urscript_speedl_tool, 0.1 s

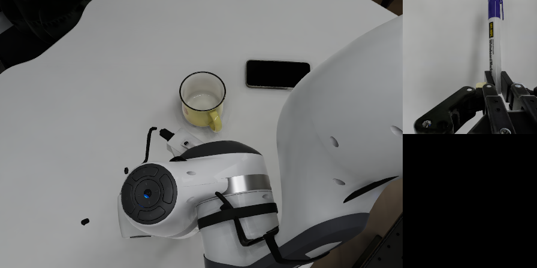R -4 859 260, 16 96 21, 79 0 -61, 15. Camera 965, 0 90 44, 100 0 0

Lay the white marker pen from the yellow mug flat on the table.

speedl(in_tool([-0.107, 0.039, 0.058, 0.04, 0.29, -0.07]), a=5)
rq_move(254)
